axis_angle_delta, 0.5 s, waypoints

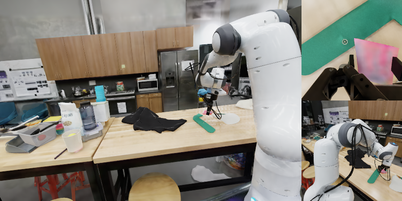R 539 -194 78, 14 13 -98, 74 -67 2, 61. Camera -216 455 451, 94 -24 -25, -27 -96 -9

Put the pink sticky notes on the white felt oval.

position: -1.0 -14.7 -0.5; rotation: 0.51 0.34 0.79 1.8; gripper: 2.0
